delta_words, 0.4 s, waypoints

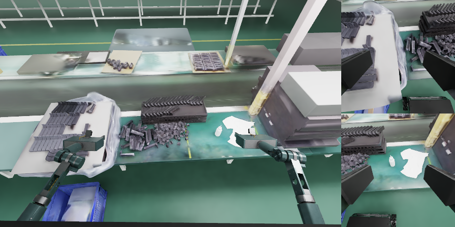R 406 734 494, -1 65 76, 100 1 1, 80. L -403 756 487, 0 68 73, 100 3 -3, 80. Base. Camera 1003, 1 75 66, 100 -1 0

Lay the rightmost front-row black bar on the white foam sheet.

R right 0 tipaway 0 L right 0 B520499498
